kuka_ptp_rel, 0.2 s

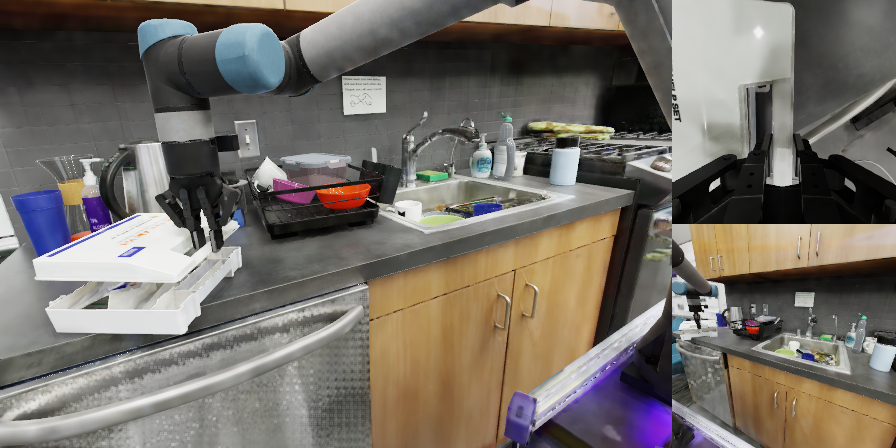R joints -145 -61 77 -105 -90 71, 480 501 98, 0 0 -100, -59 -81 1, 18. Camera -71 581 280, 82 -47 -31, -51 -86 -6

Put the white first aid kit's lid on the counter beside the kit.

PTP_REL {A1 -2.31, A2 -3.21, A3 4.65, A4 -1.09, A5 -0.33, A6 -7.18}
GRIP(0.0)
